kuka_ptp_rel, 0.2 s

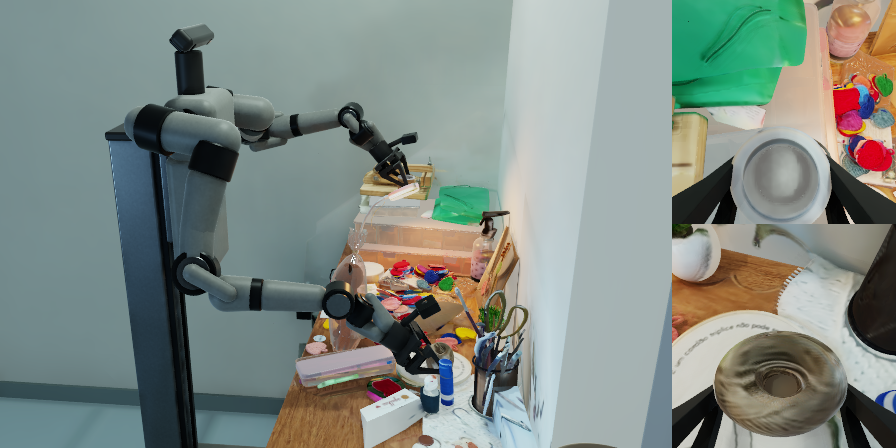R joints 9 27 -2 -104 15 32 -11, 535 -238 50, 78 20 -59, 25 -97 0, 71. L joints 14 67 32 -124 69 62 -3, 468 394 245, 65 -9 -75, -16 -99 -1, 48. Camera 452 -1473 794, -9 93 -34, 100 10 0

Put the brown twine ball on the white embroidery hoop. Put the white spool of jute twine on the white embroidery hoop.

R: PTP_REL {A1 -0.07, A2 -0.17, A3 -0.08, A4 0.88, A5 -0.27, A6 -0.68, A7 -0.17}
R: GRIP(64.9)
L: GRIP(42.6)
